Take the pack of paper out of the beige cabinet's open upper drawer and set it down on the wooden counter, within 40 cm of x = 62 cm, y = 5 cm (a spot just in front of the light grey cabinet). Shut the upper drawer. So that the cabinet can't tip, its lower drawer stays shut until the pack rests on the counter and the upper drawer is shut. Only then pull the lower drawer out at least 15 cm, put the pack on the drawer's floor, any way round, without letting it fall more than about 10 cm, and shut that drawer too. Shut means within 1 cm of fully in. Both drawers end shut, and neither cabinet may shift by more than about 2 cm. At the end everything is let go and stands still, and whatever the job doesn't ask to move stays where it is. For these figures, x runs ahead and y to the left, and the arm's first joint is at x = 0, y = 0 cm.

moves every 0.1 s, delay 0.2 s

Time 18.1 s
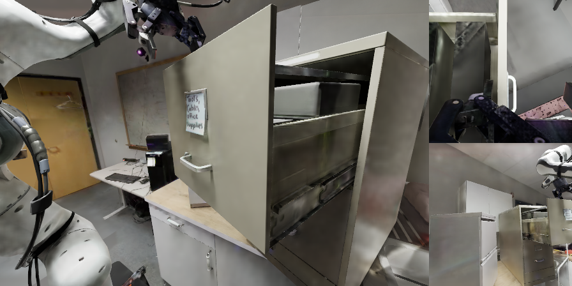C513 R484482336530585456416502446080e398509328

R539485522498501495500
R542489521498500494500
R544490521498500492500
R541491518499500492500
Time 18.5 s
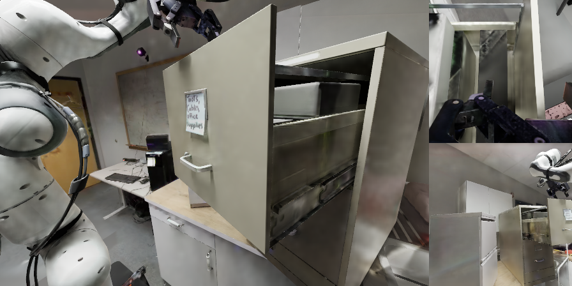C513 R494477343532583454416503446080e407507338

R536503516501500497500
R532514514503500502500
R524513510504499502500
R517517506505499505500
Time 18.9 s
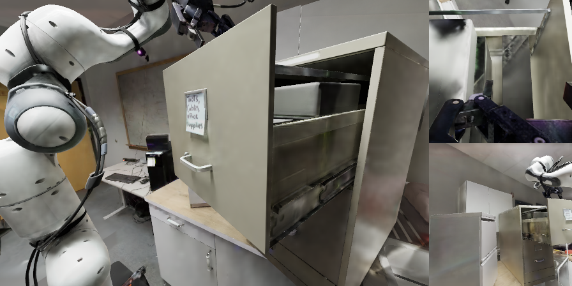C513 R504478349535581452416504446080e413507344

R511519503506499507500
R506520501507499508500
R504519500506499508500
R502513500504498506500
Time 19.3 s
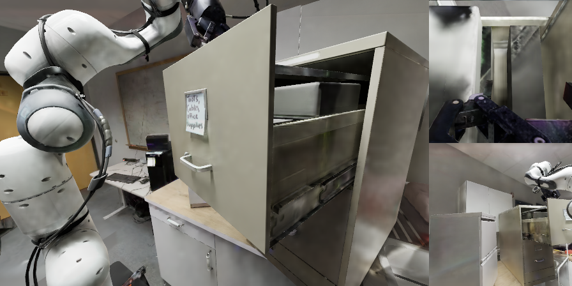C513 R508484350529585455415501447080e416508346

R501511500503498506500
R500510500503498506500
R500510500503498506500
R501510499503499505500
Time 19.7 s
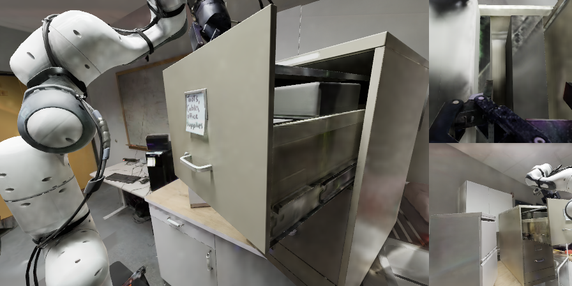C513 R509489350524588458415497447080e418508346

R501509499503499505500
R501510499503499505500
R500508500503498504500
R501505500502498503500
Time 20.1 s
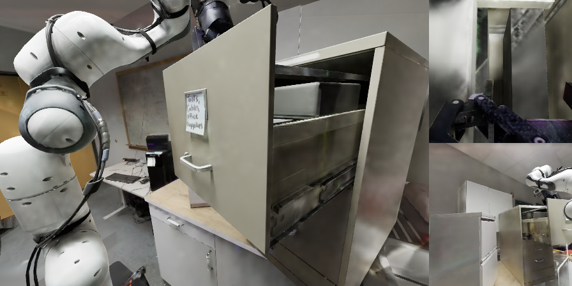C513 R509492350519589460415494447080e419508346

R500503500502498502500
R500501499502498502500
hold
hold
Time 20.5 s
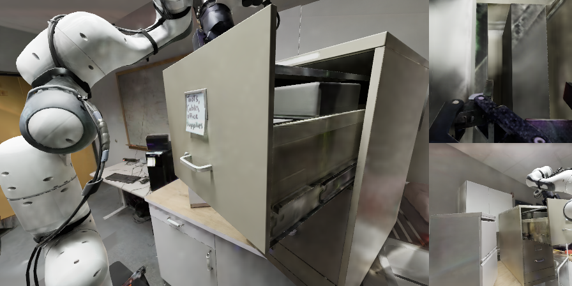C513 R509493350517590461415493447080e419508346

hold
hold
hold
hold
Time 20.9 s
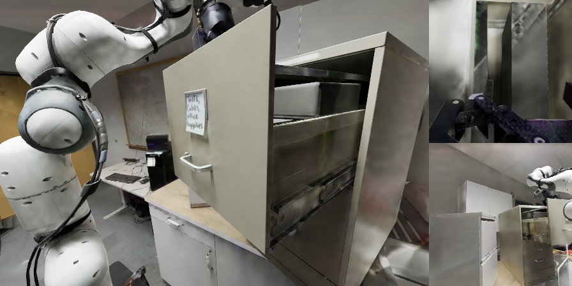C513 R509493350517591462416493446080e419508346

hold
hold
hold
hold
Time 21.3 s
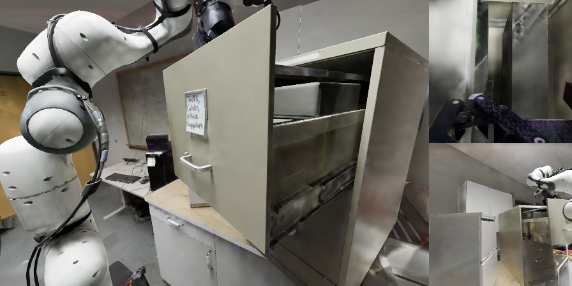C513 R509493350517591462417493445080e420508347

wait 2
R495510498500500505500
R491520495500501510500
R488528493499501513500
R488533492499501515500
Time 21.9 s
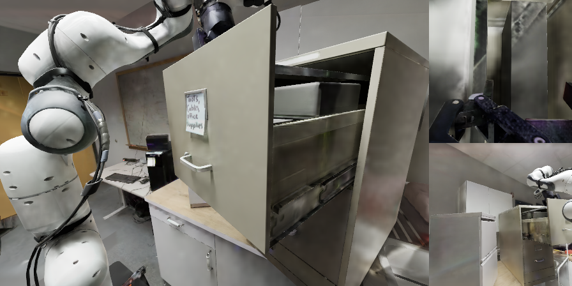C513 R508494350515592463417491446080e420508347

R490534493499501513500
R492533494499501511500
R493532495500500508500
R493531496501500506500
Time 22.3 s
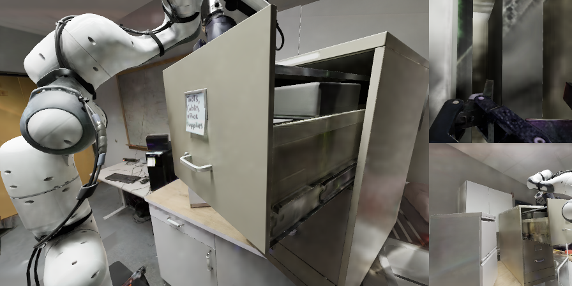C513 R505502349502593462418480447080e421509346

R494529497502500502500
R496528499504500498500
R500526502505500494500
R502525504507500491500
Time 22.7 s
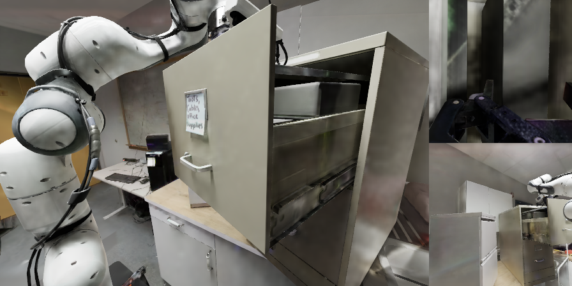C513 R504509347494592462419474448080e419508344

R503526505507500489500
R503527507507500488500
R502528507506499490500
R500529509505499491500
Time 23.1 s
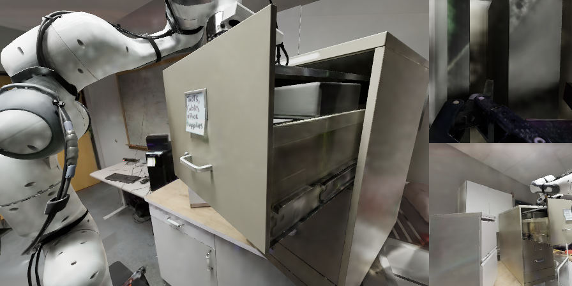C513 R506513347501595468417482447080e413507338

R499527509503499494500
R499522510502499495500
R499517511501499496500
R500513512501500496500
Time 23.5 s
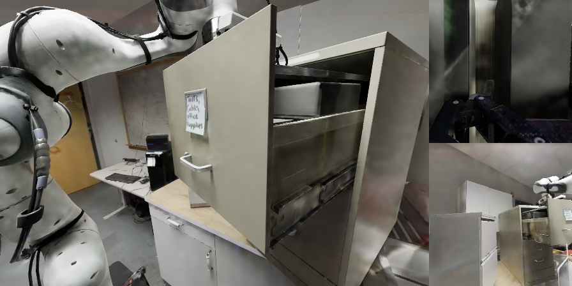C513 R506517346504596471417487446081e408507334

R501512512501500496500
R501511511501500496500
R499510509501499497500
R498509506
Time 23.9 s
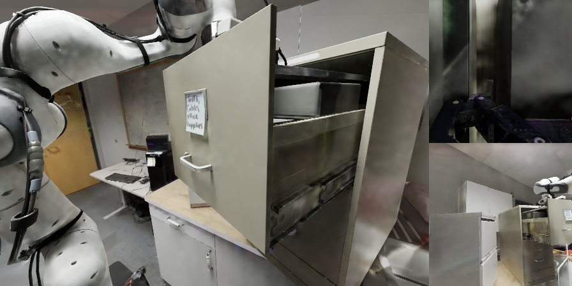C513 R507518347506596471416489446080e406507332

R498507502
R499505500
R501504499
R502503499
